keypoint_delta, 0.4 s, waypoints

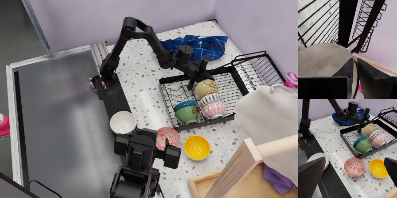R 11 708 335, 23 51 83, 97 -1 -26, 83. L 301 945 750, 89 22 -39, 32 -92 21, 4. Camera 1065, 0 83 56, 100 0 0

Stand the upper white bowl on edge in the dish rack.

R500500500496500501504500499 L500493495500528512501519518
